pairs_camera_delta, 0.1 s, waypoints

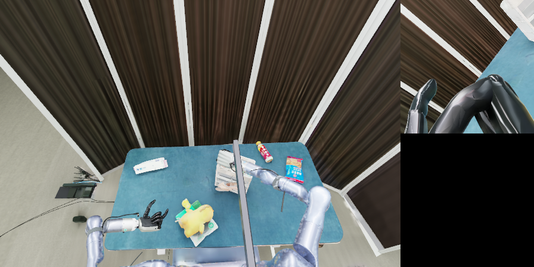R 149 153 1169, 13 34 93, -95 -23 22, 28, tips -15 94 110, -32 120 137, -33 83 83, -47 78 71, -63 78 62. L -202 372 1036, 34 -72 61, 64 65 41, 83, tips 18 77 131, 28 145 138, 35 82 82, 45 77 65, 61 80 55. Camera 1289, -3 -63 -78

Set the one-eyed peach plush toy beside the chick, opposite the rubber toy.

R: position x=-1 y=-21 z=-23 rotation rx=-0.2 ry=-0.2 rz=-0.6 grip=-5 thumb thumb_x=+0 thumb_y=+0 thumb_z=+0 index index_x=+0 index_y=+0 index_z=+0 little little_x=+0 little_y=+0 little_z=+0 | L: position x=+0 y=+0 z=+1 rotation rx=-0.1 ry=+0.0 rz=-0.1 grip=-2 thumb thumb_x=+0 thumb_y=-1 thumb_z=+1 index index_x=+0 index_y=+1 index_z=+0
